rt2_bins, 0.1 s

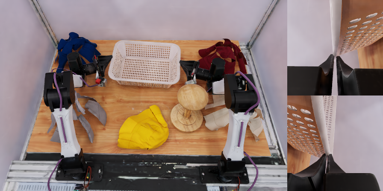R 518 -149 105, 35 94 -6, 1 6 100, 5. L 551 216 105, 36 -93 -5, -1 6 -100, 5. Camera -170 13 951, 51 3 -86, 2 -100 -2

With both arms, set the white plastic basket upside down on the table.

0 129 126 129 128 127 127 209 129 130 128 128 128 129 210
